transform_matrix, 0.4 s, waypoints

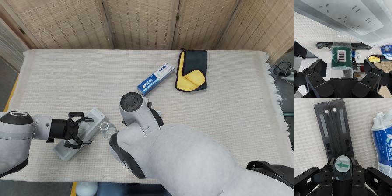R 432 24 45, 0 -1 -100, -24 -97 1, 28. L 400 222 119, 3 -84 -54, 100 3 1, 85. Camera 235 -25 864, 39 1 -92, 0 -100 -1
right matrix: 0.972 -0.236 -0.005 0.432 -0.236 -0.972 -0.013 0.024 -0.001 0.013 -1.000 0.045; gripper: 0.028
left matrix: -0.007 0.999 0.033 0.400 0.536 0.032 -0.844 0.222 -0.844 0.012 -0.536 0.119; gripper: 0.085

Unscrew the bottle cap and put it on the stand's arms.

right matrix: 0.975 -0.222 -0.002 0.440 -0.222 -0.975 0.001 0.028 -0.002 0.000 -1.000 0.038; gripper: 0.046
left matrix: -0.017 1.000 0.024 0.396 0.530 0.029 -0.848 0.222 -0.848 -0.002 -0.530 0.125
